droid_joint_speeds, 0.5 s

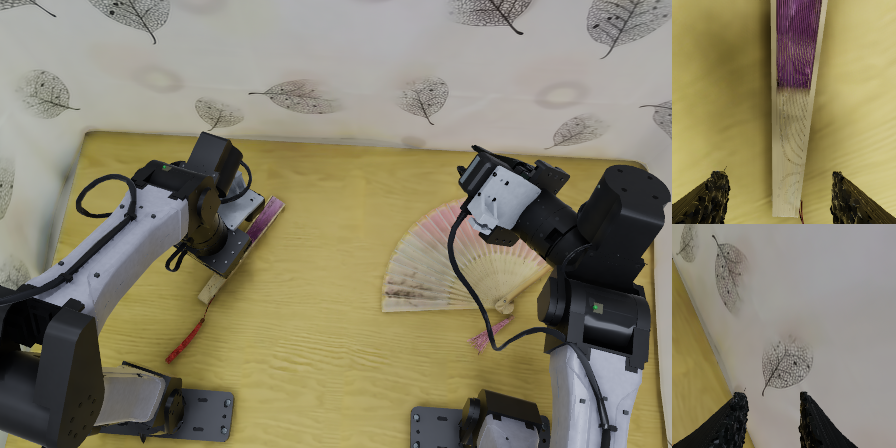R joints -11 51 49 -25 -45 -61, 294 -163 292, 75 58 -32, 62 -47 63, 28. L joints -14 85 52 -56 0 14, 231 173 57, 2 -1 -100, -47 -88 0, 51. Camera -16 -22 876, 35 2 -93, 7 -100 0

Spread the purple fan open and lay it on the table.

[0.00, 0.00, 0.00, 0.01, 0.00, 0.00, 0.70, 0.00, 0.00, 0.00, 0.00, 0.00, 0.00, 0.47]
